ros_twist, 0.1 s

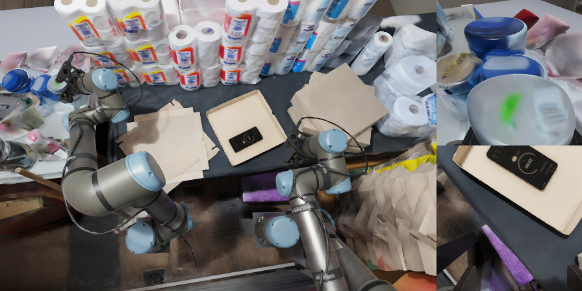R 315 -345 229, 15 11 -98, 84 -53 7, 88. L 607 600 308, 24 83 -51, 96 -28 -1, 78. Camera 67 0 1205, 29 -4 -96, -4 -100 3

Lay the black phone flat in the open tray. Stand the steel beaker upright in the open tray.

right_twist: {linear: {x: -0.087, y: -0.036, z: 0.071}, angular: {x: 0.25, y: -0.20, z: -0.28}}
right_gripper: {position: 0.088}
left_twist: {linear: {x: 0.000, y: 0.000, z: 0.000}, angular: {x: 0.00, y: 0.00, z: 0.00}}
left_gripper: {position: 0.038}
